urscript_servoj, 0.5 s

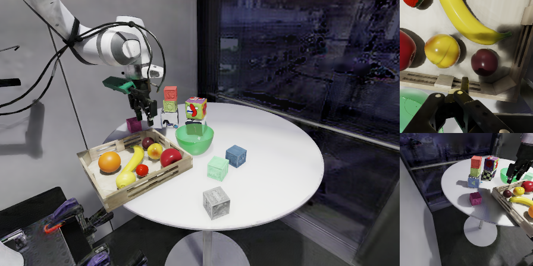R joints -30 10 48 -128 -10 134 20, 513 166 125, 0 0 -100, -9 100 0, 66. Camera 178 -490 459, 60 64 -48, 72 -69 -1
servoj([-0.5150, 0.1738, 0.8361, -2.2278, -0.1740, 2.3444, 0.3577])
rq_move(62)

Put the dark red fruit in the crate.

halt
